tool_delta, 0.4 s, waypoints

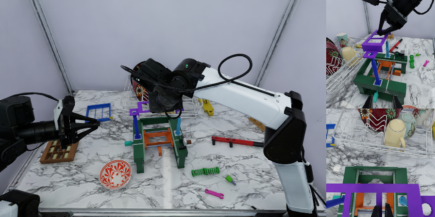R 3 392 488, -11 73 67, 99 0 16, 6. L -212 393 387, 88 19 43, 42 7 -90, 24. Camera 652, 1 64 77, 100 -2 0

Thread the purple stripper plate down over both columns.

R505505485499504502494 L500500500500500500499
